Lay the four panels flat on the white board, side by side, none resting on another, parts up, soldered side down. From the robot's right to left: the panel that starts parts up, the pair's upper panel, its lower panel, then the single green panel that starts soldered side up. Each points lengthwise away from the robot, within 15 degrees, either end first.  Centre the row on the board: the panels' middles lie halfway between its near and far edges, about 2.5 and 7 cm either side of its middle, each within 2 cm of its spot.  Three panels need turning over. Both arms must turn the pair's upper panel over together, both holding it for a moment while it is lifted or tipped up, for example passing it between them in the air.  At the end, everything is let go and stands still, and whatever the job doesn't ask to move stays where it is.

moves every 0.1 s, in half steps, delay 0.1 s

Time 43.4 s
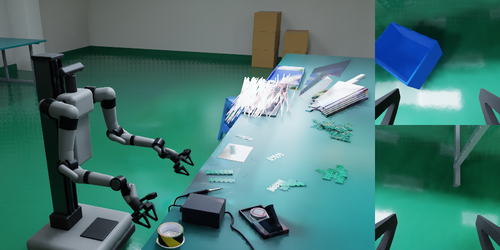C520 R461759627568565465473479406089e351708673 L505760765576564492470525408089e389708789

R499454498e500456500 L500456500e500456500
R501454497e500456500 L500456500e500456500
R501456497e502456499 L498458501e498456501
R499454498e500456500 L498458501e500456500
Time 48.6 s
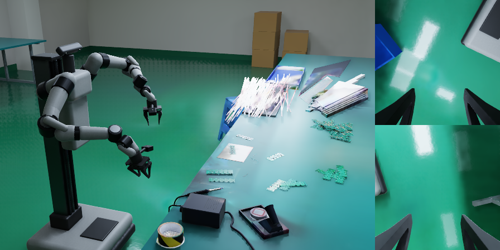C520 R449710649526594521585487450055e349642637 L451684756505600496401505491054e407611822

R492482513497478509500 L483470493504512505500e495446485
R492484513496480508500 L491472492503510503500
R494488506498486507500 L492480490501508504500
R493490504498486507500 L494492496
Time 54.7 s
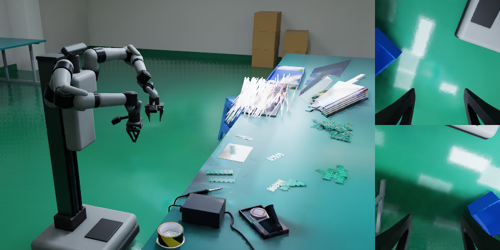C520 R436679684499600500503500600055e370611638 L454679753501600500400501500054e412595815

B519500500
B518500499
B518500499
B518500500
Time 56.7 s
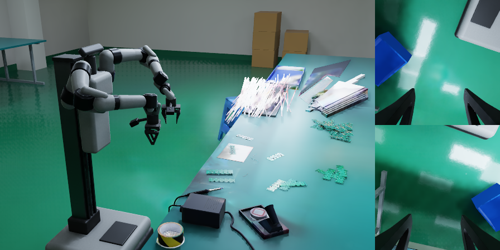C520 R458679677499600500503500600055e393611630 L477679745501600500400501500054e436595807

B519499499
B519499499
B519499500
B518500500
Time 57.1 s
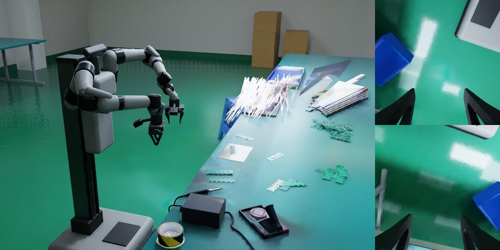C520 R463679675499600500503500600055e398611629 L482679743501600500400501500054e441595805

B518500499
B518500499
B519499500
B519499500
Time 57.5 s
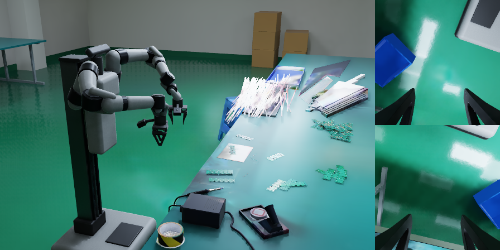C520 R468679673499600500503500600055e402611627 L487679742501600500400501500054e445595804

B519499499
B519499499
B518500500
B518500500
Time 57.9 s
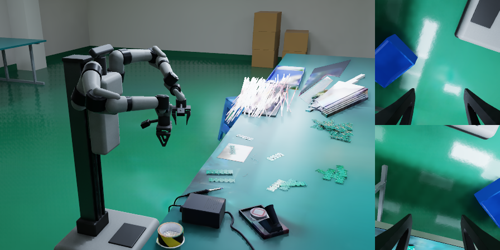C520 R472679672499600500503500600055e407611626 L491679740501600500400501500054e450595802

B518500499
B519499499
B519499500
B519499500
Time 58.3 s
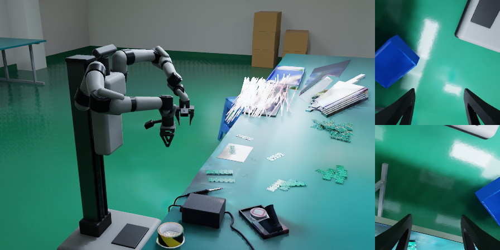C520 R477679670499600500503500600055e411611624 L496679738501600500400501500054e455595801

B519499499
B519500499
B518500499
B518500500
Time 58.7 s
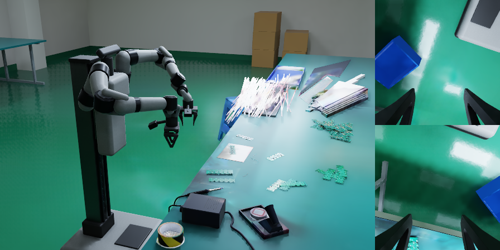C520 R481679668499600500504500600055e416611623 L501679737501600500400501501054e459595799

B518499500
B518499499
B519499499
B519499499
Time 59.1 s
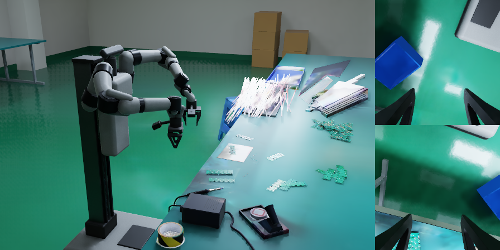C520 R486679667499600500504500600055e420611621 L505679735501600500400501501054e464595797

B519499500
B519500500
B519500499
B518500499
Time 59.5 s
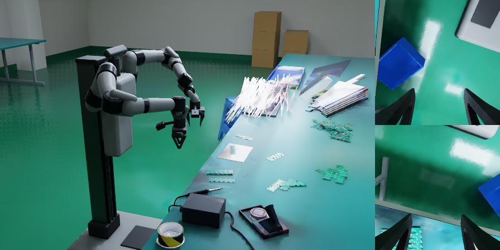C520 R491679665499600500504500600055e425611619 L510679733501600500400501501054e469595796

B518499500
B518499500
B519499499
B519499499
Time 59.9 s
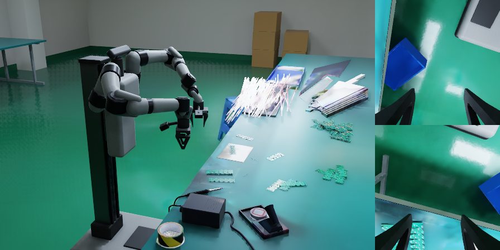C520 R495679664499600500504500600055e429611618 L514679732501600500400501501054e473595794

B519500499
B519500500
B518499500
B518499499
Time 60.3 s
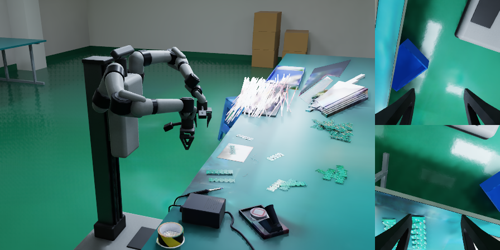C520 R500679662499600500504500600055e434611616 L519679730501600500400501501054e478595792

B518499499
B519499499
B519500500
B519500500
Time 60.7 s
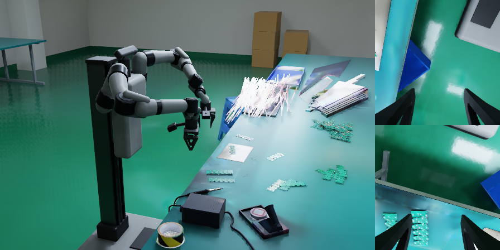C520 R504679660499600500504500600055e438611615 L524679728501600500400501501054e483595791

B519499499
B518499499
B518499499
B518499500
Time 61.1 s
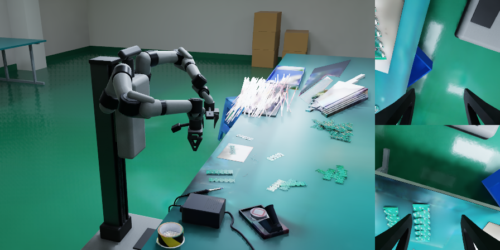C520 R509679659499600500504500600055e443611613 L528679727501600500400501501054e487595789

B519500500
B519500499
B519499499
B519499499
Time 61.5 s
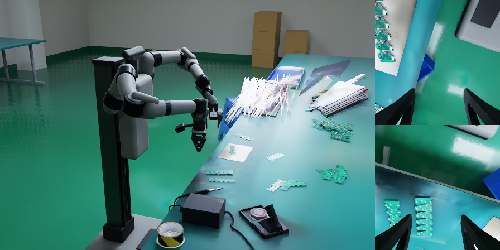C520 R513679657499600500504500600055e447611611 L533679725501600500400501501054e492595787

B518499500
B518499500
B518500499
B519500499
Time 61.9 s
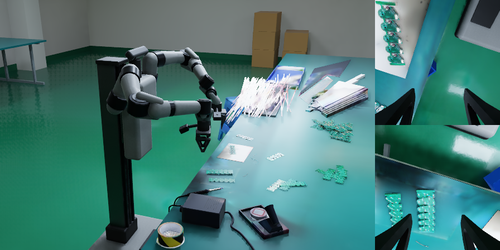C520 R518679655499600500504500600055e452611610 L537679723501600500400501501054e497595786

B519499499
B519499500
B519499500
B519499499
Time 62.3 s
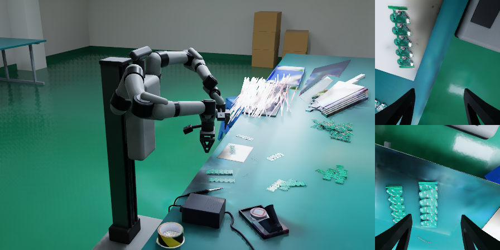C520 R522679654499600500504500600055e456611608 L542679722501600500400501501054e501595784

B518499499
B518500500
B518500500
B519500499
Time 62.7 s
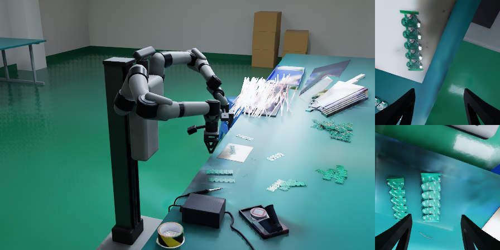C520 R527679652499600500504500600055e461611607 L547679720501600500400501501054e506595782

B519499499
B519499499
B519499500
B518499500
